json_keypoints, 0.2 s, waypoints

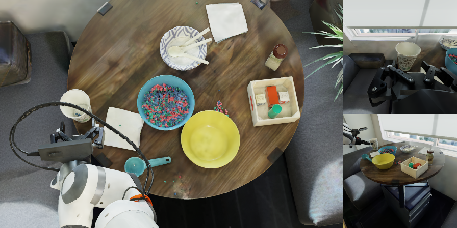R 615 330 84, 90 3 -43, 3 -100 0, 88. Camera 299 90 1255, 25 -3 -97, -11 -99 0
{"arm": {"points": [506.5, 326.4, 134.7, 613.2, 384.1, 83.7, 616.8, 276.1, 83.4]}}

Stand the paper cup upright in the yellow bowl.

{"arm": {"points": [519.4, 327.7, 130.0, 626.0, 385.2, 78.7, 629.6, 277.3, 78.8]}}
